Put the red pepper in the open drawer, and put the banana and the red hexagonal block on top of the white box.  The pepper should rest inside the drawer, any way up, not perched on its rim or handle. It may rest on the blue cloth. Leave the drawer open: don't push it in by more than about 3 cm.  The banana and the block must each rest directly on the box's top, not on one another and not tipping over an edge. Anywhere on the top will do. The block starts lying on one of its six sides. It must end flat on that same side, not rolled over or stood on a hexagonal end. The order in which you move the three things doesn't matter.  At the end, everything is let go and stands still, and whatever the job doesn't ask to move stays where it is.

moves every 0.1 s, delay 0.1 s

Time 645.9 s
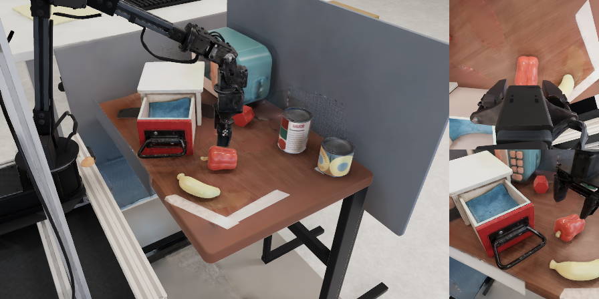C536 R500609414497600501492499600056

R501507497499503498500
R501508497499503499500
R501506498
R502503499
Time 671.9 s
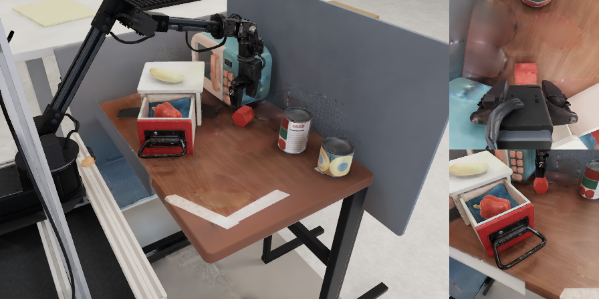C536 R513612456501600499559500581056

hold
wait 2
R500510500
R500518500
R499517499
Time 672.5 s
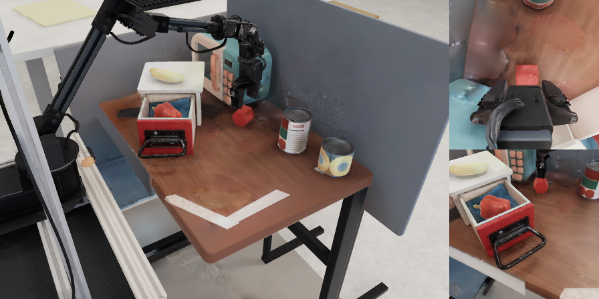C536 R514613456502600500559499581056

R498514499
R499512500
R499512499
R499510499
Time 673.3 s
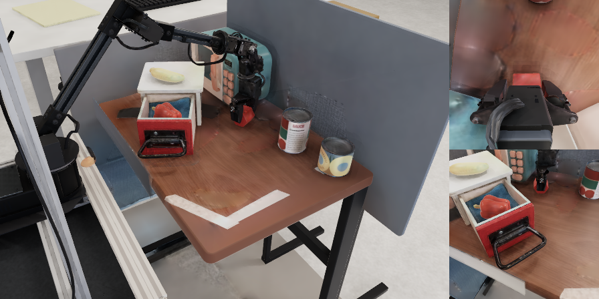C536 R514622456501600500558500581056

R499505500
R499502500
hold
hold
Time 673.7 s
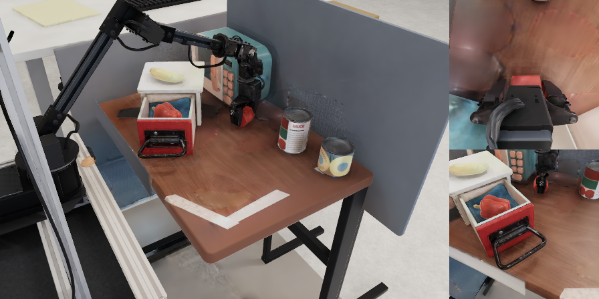C536 R514624456501600500558500581056

R499501500500500500460
R499500501500500500460
R499500500500500500460
R499500500500500500463
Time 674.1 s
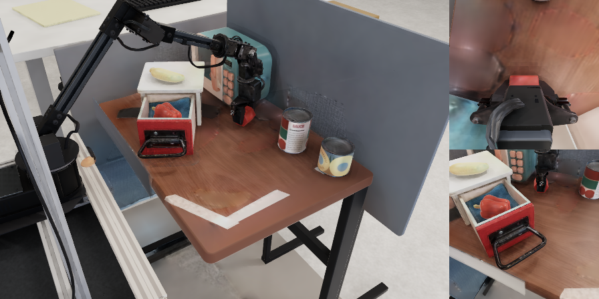C536 R514624456501600500558500581039

R499501500500500500462
R499501500500500500462
hold
hold
hold
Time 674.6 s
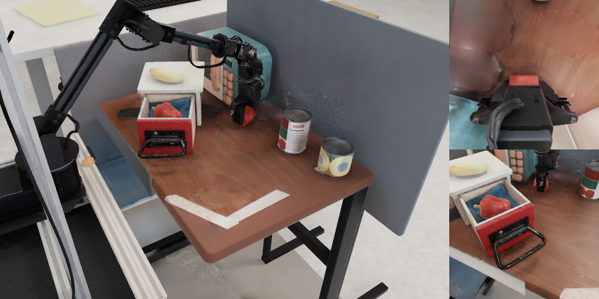C536 R514624456501600500558499581039

hold
R500486500
R500473500
R500454501
R502439503
R501433504502499498490
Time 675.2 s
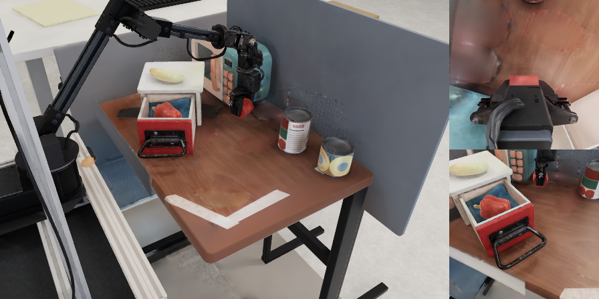C536 R512615455498600498558503581039

R499434504
R492438508
R485440512502500497490
R476453515
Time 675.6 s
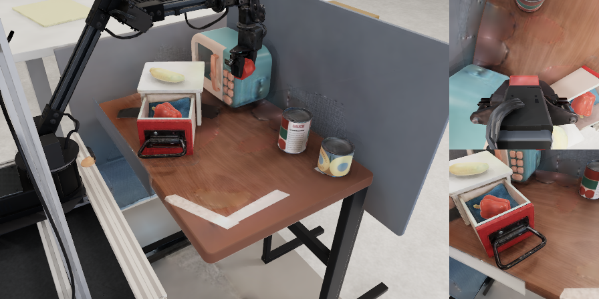C536 R511591455498600498558503581039

R469463519
R464479521
R463491521
R466495518
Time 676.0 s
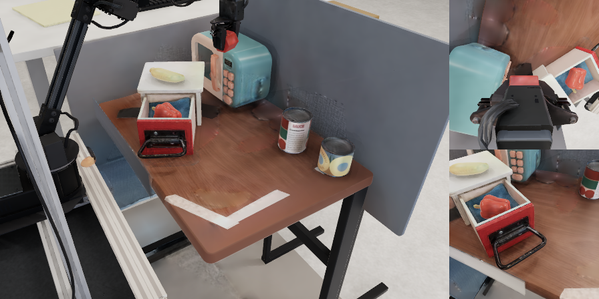C536 R500580461499600499559501581039

R468502519
R469509518
R468512517
R477507512
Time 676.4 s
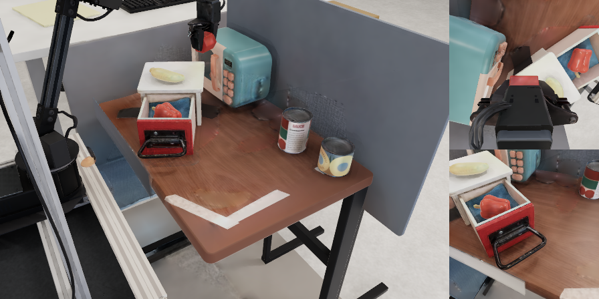C536 R490583467499600499559501581039

R480510511
R481515511
R482515510
R484512509
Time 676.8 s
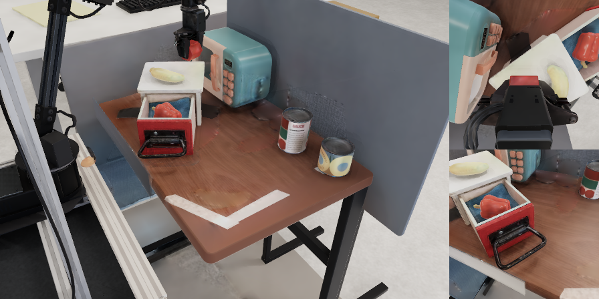C536 R481590472499600499558501581039

R490506506
R494505504
R498506503
R498506502
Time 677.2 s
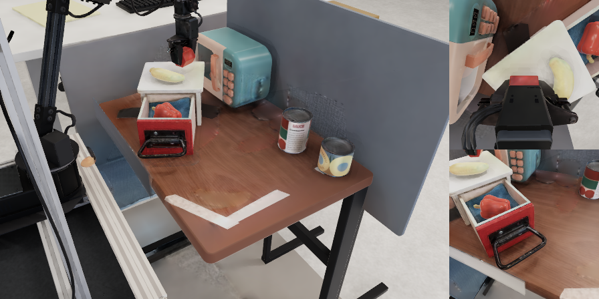C536 R477595474499600499557501582039

R498505502
R498505502
R498505503
R498505503
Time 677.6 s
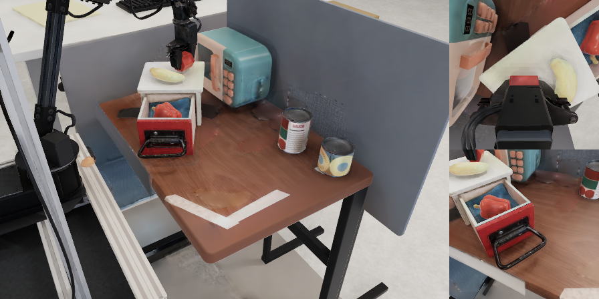C536 R477598474500600500558500582039

R499504502
R499502502
hold
R500499502
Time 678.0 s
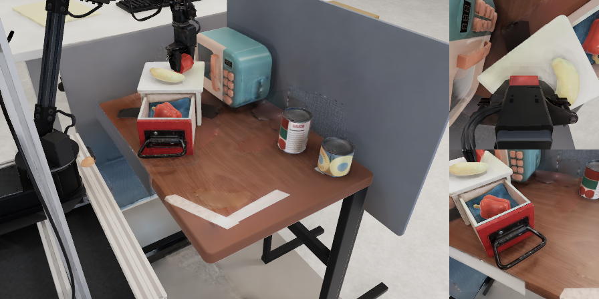C536 R476599474500600500557500582039

R500499502
R500499502
R500499502
hold
R500500501500499500518
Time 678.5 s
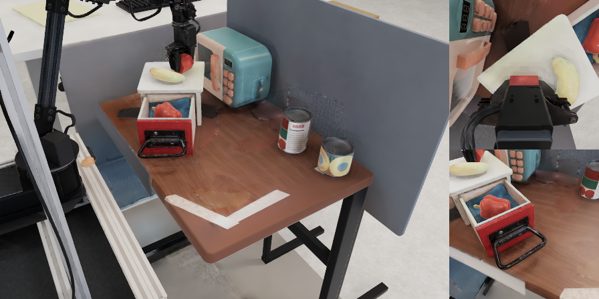C536 R476599474500600500558500581039

R500500500499499500518
R499500500500499500516
hold
hold
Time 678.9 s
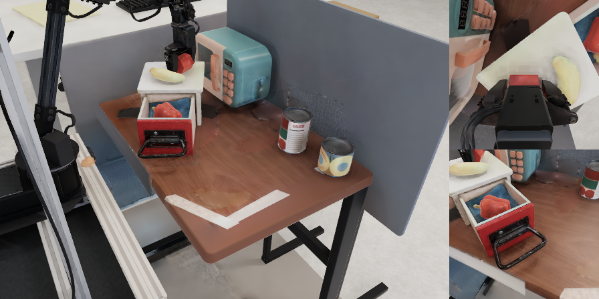C536 R476599475500600500558500582056

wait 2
R501489500
R501478500
R500464500
R500454499
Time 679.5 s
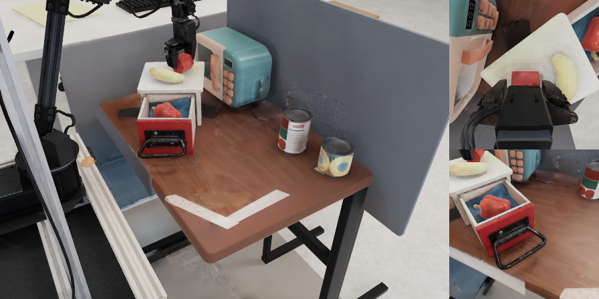C536 R476595475499600499558501582056

R501456500
R501464500
R500481499
R500494500
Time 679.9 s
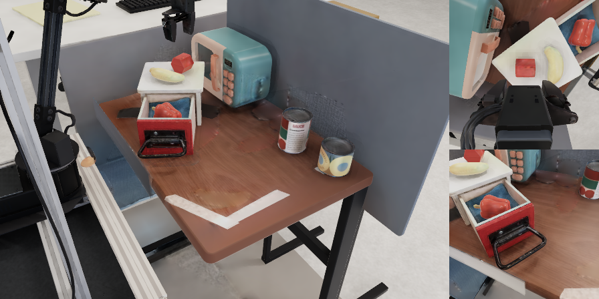C536 R476579476500600501557499582056

hold
hold
hold
hold
hold
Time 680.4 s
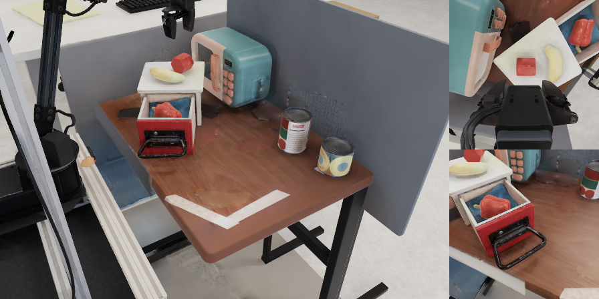C536 R476578476500600501557499582056

hold
hold
hold
hold
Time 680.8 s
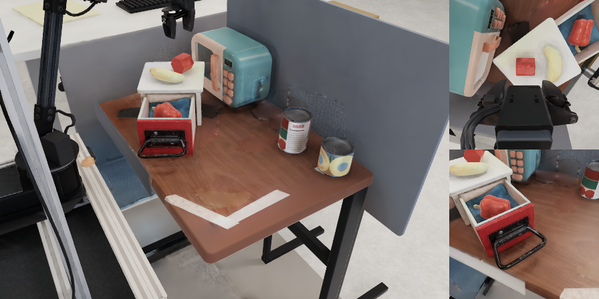C536 R476578475500600501557499582056

hold
hold
hold
hold
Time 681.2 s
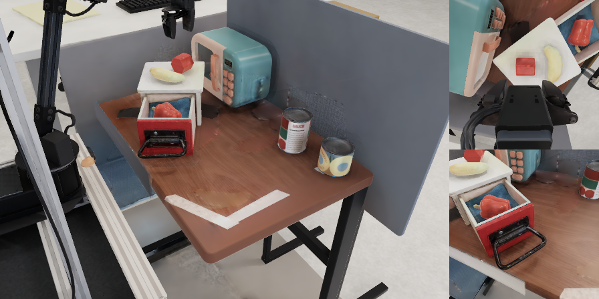C536 R476578475500600501557499582056

hold
hold
hold
hold
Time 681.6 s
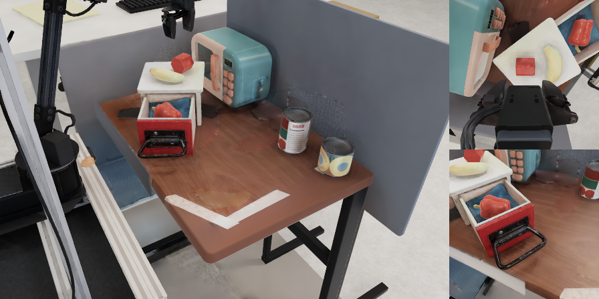C536 R476578475500600501557500582056

done
